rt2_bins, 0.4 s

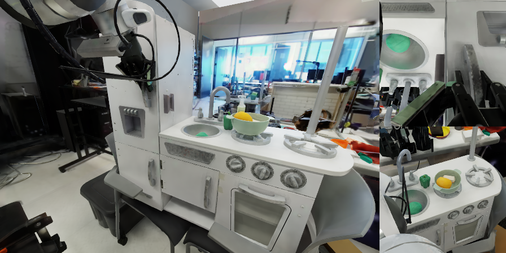R 687 158 166, 50 9 -86, -20 98 -1, 27. Camera 349 -269 209, 77 55 -32, 59 -81 2

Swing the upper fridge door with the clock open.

0 128 129 128 127 126 131 255
